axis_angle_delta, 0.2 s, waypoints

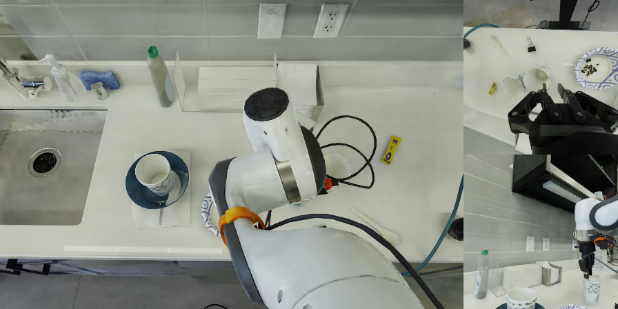R 491 -14 147, 2 -24 -97, -11 96 -25, 32. Camera 204 112 852, 45 1 -89, 2 -100 -1

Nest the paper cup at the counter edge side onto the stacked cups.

position: 0.0 -0.2 -0.9; rotation: -0.48 0.59 -0.66 0.1
